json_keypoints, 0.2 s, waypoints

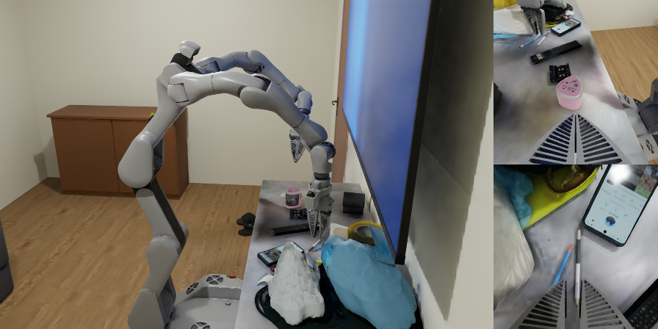R 568 -302 45, 1 0 -100, -89 45 -1, 20. L 475 188 179, -11 -66 -74, -99 17 0, 0. Base. Camera 455 -1831 887, -10 93 -34, 99 11 0
{"right": {"points": [566.9, -301.7, 165.5, 585.6, -311.1, 45.6, 549.7, -292.8, 45.3]}, "left": {"points": [489.0, 267.1, 268.3, 465.5, 189.5, 179.2, 485.3, 186.2, 179.2]}, "base": [0.0, 0.0, 0.000]}

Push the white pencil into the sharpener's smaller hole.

{"right": {"points": [564.7, -302.5, 160.2, 583.1, -311.9, 40.3, 547.7, -293.9, 40.1]}, "left": {"points": [488.9, 267.1, 268.1, 465.1, 189.6, 179.1, 485.4, 186.2, 179.0]}}
